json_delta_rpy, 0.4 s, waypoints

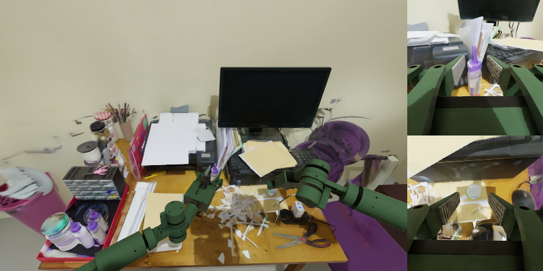R 629 -323 90, 45 -1 -89, -3 -100 0, 59. L 690 -49 132, 90 -38 -21, -39 -92 0, 45. Base. Camera 110 0 802, 78 0 -63, 0 -100 0

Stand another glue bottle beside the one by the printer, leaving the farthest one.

{"right": {"position": {"x": -0.2, "y": 0.1, "z": -0.1}, "rotation": {"roll": 0.0, "pitch": 0.1, "yaw": 0.1}, "grip": 0.70}, "left": {"position": {"x": -13.3, "y": 6.2, "z": 23.7}, "grip": 0.56}}
